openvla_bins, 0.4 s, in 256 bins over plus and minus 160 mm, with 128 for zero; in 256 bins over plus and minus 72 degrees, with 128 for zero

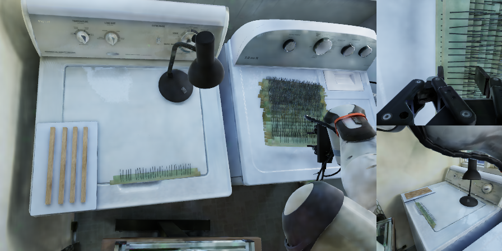R 490 57 950, -21 5 98, 3 -100 6, 47. Camera 875, 21 -25 -95

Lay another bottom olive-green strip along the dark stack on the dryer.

127 129 129 128 128 128 109
